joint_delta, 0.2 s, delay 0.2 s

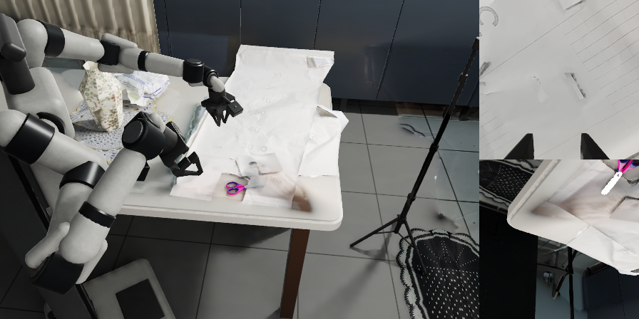R joints 47 77 109 -140 20 -68 -91, 280 -258 319, 56 -1 -83, 2 100 1, 89. L joints -52 22 -53 -87 -20 57 -75, 530 68 123, 5 -10 -99, -98 -18 -3, 23. Camera 23 -939 985, 37 64 -68, 87 -50 0

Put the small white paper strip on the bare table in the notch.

R500500500500500500500499 L634447598460512752651501
